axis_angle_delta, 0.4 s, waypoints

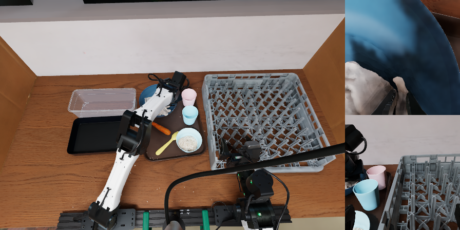R 243 -232 200, 99 9 -8, 9 -99 -7, 91. L 551 7 37, 48 6 -88, 30 -95 10, 8. Camera -13 2 849, 50 -1 -87, -3 -100 -1

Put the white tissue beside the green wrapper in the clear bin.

right position: 0.0 0.0 0.0
left position: 0.1 0.0 1.5; rotation: -0.43 -0.84 -0.33 0.6; gripper: 0.1
